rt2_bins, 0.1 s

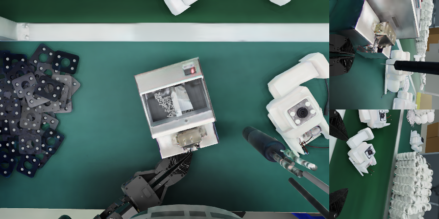R 374 -339 230, 78 21 -59, 26 -97 -1, 92. L 104 -13 25, 56 -75 -36, -80 -60 2, 0. Camera 276 19 809, -9 3 -100, 0 -100 -3

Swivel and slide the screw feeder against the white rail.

0 128 128 128 128 128 128 0 131 131 129 129 130 126 255
